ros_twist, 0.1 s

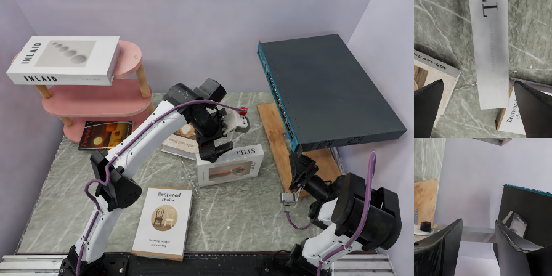R 321 -322 139, 73 68 -3, -14 19 97, 39. L 329 -57 188, 4 -46 -89, -99 -11 2, 87. Camera -89 -44 844, 57 1 -82, 0 -100 -1

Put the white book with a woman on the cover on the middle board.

right_twist: {linear: {x: 0.000, y: 0.000, z: 0.000}, angular: {x: -0.02, y: -0.02, z: 0.00}}
right_gripper: {position: 0.040}
left_twist: {linear: {x: -0.003, y: 0.002, z: 0.001}, angular: {x: 0.00, y: 0.00, z: 0.00}}
left_gripper: {position: 0.087}
